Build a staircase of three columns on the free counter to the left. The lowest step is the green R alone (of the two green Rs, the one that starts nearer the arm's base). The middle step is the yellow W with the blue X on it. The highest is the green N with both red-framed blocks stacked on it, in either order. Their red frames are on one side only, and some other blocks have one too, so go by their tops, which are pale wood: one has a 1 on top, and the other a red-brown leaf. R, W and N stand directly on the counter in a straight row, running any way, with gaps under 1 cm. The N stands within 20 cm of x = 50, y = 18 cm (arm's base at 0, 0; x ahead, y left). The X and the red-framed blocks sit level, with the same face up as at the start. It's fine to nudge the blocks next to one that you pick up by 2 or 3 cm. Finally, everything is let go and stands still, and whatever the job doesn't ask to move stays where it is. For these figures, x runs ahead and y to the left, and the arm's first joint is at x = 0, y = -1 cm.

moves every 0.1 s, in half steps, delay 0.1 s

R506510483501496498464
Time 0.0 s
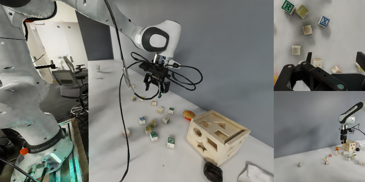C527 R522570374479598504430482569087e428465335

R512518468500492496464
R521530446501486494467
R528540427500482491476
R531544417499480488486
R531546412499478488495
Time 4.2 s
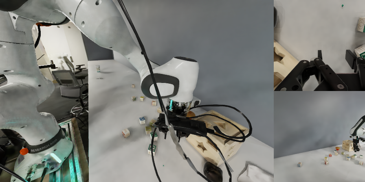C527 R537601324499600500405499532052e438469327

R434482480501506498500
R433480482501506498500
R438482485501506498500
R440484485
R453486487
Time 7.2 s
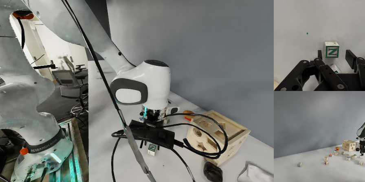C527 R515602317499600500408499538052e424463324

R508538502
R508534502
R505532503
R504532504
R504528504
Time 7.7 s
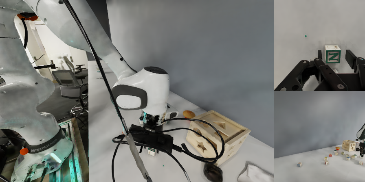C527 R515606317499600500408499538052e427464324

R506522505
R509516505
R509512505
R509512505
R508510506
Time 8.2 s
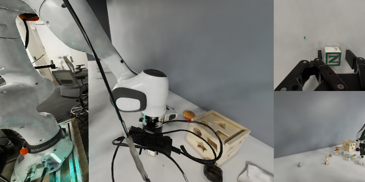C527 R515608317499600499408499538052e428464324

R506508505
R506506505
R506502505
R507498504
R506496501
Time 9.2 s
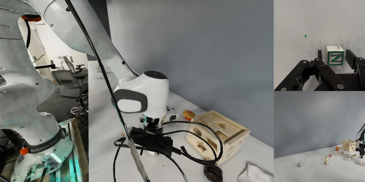C527 R516609317500600500408500539052e429465324

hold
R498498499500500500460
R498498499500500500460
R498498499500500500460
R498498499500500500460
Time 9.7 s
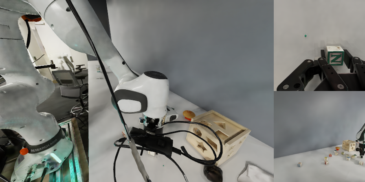C527 R516609317500600500408500538036e429465324

R498498499500500500469
R498498499500500500470
R498498499500500500470
R498498499500500500470
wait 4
R494478499
R489458499
R487432509
R484412519
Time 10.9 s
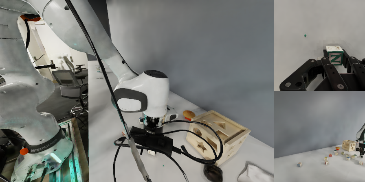C527 R515606318499600501408499538030e427464324

R479416541498506499490
R476428562498510499490
R468454580496514498490
R464476589496516500490
R458490591496518500490
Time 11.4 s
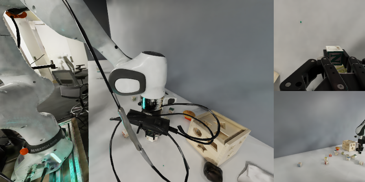C527 R513595328500600502409499542030e418461325

R458496588496518500490
R457498586496518500490
R458496584494518499490
R458496584495518497490
R459494585495518497490
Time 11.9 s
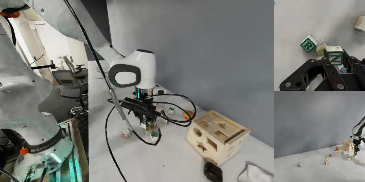C527 R508595344498600502413497549030e414460327

R459494585495518497490
R460494583495518497490
R460496583495518497490
R460496583495518497490
R460496583495520497490
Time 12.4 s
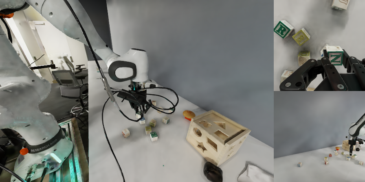C527 R502595361498600502418497557030e412459329

R460496583495520497490
R462498584496518498490
R465498583496518498490
R467498584497518496490
R469498588496520498490
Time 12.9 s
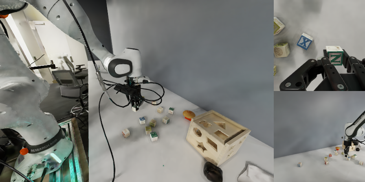C527 R494594379498600502424498565030e411459332

R472498591496520498490
R475500593496520498490
R475504593496518498490
R477508594496518500490
R477514594496518500490
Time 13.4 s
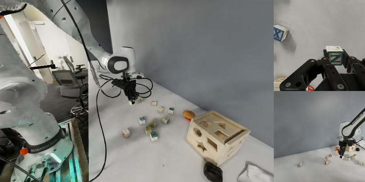C527 R488593396500600502431498572030e412460336

R478520592496518500490
R481536582496518500490
R487548570496516500490
R493550555496512498490
R502552541496510498490
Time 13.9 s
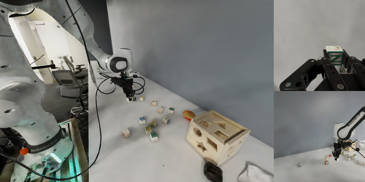C527 R483596408498600501436498577030e416462340

R505550530497506496490
R509544522499504497490
R508538520
R507534517
R508530515500504496490
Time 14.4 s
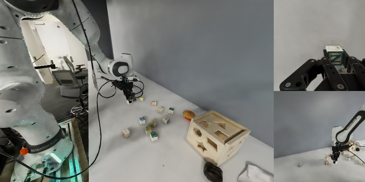C527 R482604411497600501438498578030e422464344

R508528515498504495490
R507522513498504495490
R507520513500504496490
R507518513500504496490
R507516513500504496490
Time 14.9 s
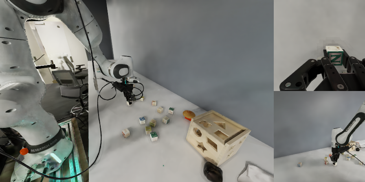C527 R482607411497600500438498579030e424465345

R508516511500502496490
R508512511500502496490
R508512511500502496490
R508510511498502495490
R508510511498502495490
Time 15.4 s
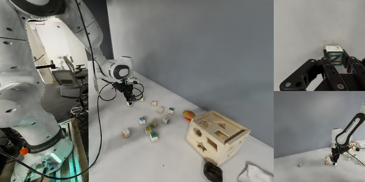C527 R482608412498600500438498579030e425466345

R506508510
R504506506
R503504504
hold
hold
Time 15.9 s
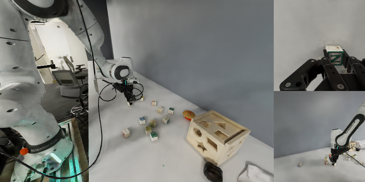C527 R483609413499600500439500579030e426466346

hold
hold
R499500497500500500525
R499500497500500500525
R499500497500500500525
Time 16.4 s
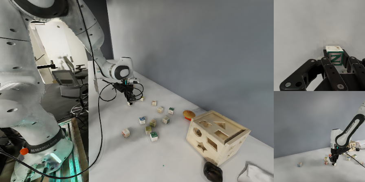C527 R483609413500600500439500579033e426466346

R498500499500500500518
R498498499500500500510
hold
hold
hold
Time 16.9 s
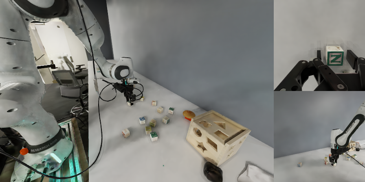C527 R483609413500600500439500579055e425466346

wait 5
R496478496
R491456491
R503436499500498500500
R512420506500496500500
R533430523501484503500
R552446540500472504500
R545468536499474506500
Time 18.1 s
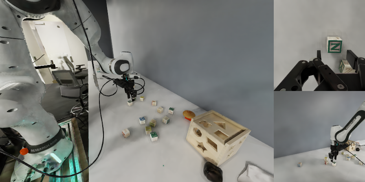C527 R488598415503600500435502576055e423465345

R553488542500472509500
R563502548500468509500
R555508541498472508500
R560512541498472508500
R558514536497472505500
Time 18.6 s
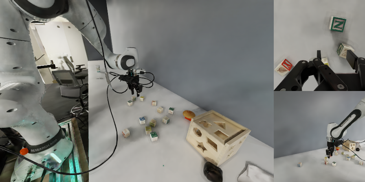C527 R496595422502600501425501567055e427467347

R557512533497472505500
R546510525497478505500
R541512521497480505500
R536512518497480505500
R532514516497482505500
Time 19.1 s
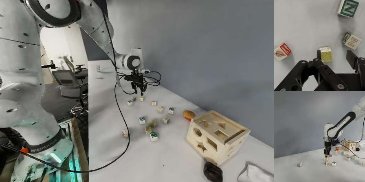C527 R504597427502600501417501556055e434472351

R529514514497482505500
R525512513498484504500
R524512510498486504500
R524512510498486504500
R522510509498486504500
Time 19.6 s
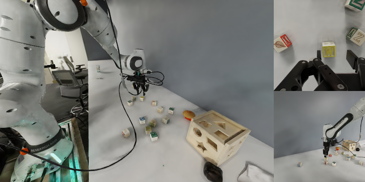C527 R507598430502600501414501551055e437474352

R519508507497488505500
R514506503499492506500
R511504501499494506500
R507502499500494504500
R505502498498494504500
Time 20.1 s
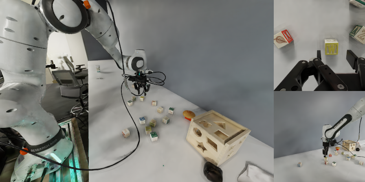C527 R509599431502600501412501548055e438475353

R504502500498494504500
R504502502
R504502502
hold
hold
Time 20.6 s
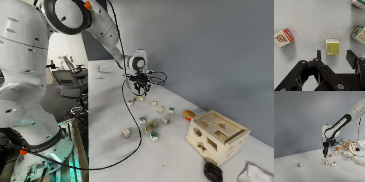C527 R510600430500600500411500546055e439476353

hold
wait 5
R499514497
R497526496
R497536496
R498540499
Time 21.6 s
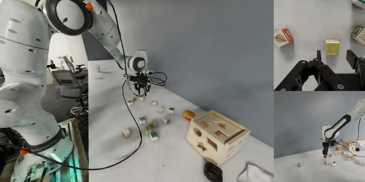C527 R509601430499600499411499545055e440477354

R500538500
R504526502
R504522500
R503520499
R504522497
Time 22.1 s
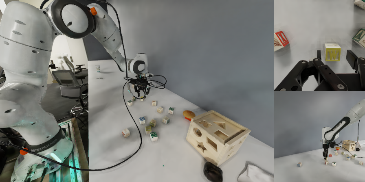C527 R509606430498600499411499545055e442479355

R502524496
R500522496
R500518496
R502512496
R502508496
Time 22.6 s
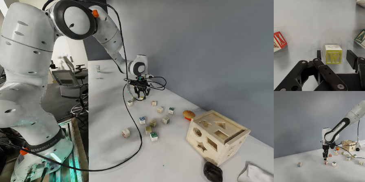C527 R508608430498600499410498544055e443480355

R502506496
R500506496
R497502496
hold
R498496499
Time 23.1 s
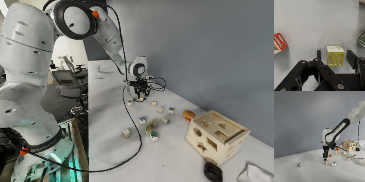C527 R509610430500600500411500546055e443480355

R498494499
R499494497
R499494497
R499494497
R499496497
